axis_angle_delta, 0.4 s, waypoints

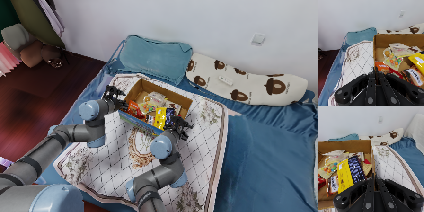R 610 -48 177, 64 -12 -76, -20 -98 -2, 5. L 661 284 187, 65 -6 -76, -11 -99 -2, 5. Camera 225 -71 1040, 48 16 -86, 32 -95 0

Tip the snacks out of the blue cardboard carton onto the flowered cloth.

right position: -2.6 -0.6 1.4; rotation: -0.28 0.83 0.47 2.3; gripper: 0.0
left position: -3.3 -0.4 0.9; rotation: -0.06 0.85 0.53 2.6; gripper: 0.0
